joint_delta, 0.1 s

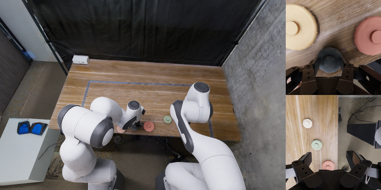R joints -1 -41 0 -155 0 113 45, 326 -252 294, 0 0 -100, -100 2 0, 85. L joints 1 9 -26 -155 13 162 -58, 354 59 38, 0 0 -100, -43 -90 0, 44. Camera -87 7 1215, 52 0 -86, 4 -100 2

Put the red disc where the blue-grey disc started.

L508484487495476490520500
